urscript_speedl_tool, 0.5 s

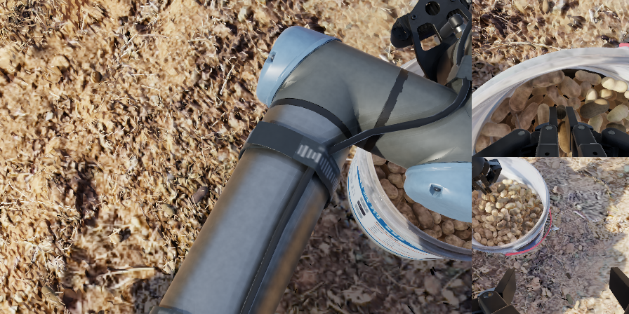R 395 500 6, 1 88 47, 100 -2 0, 88. L 205 739 247, -5 99 10, 90 0 43, 10. Camera 953, -4 97 26, 100 4 0

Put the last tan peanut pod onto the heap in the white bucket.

speedl(in_tool([0.000, 0.000, 0.000, 0.00, 0.00, 0.00]), a=5) # right
rq_move(0) # right
speedl(in_tool([0.001, 0.001, -0.001, -0.01, -0.01, 0.00]), a=5) # left
rq_move(226) # left
